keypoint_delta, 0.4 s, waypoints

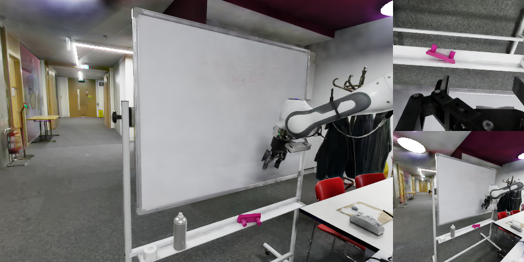R 363 301 919, -16 96 21, -83 -2 -56, 88. Camera 652, 1 14 99, 100 -4 0

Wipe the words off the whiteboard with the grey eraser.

R555522554
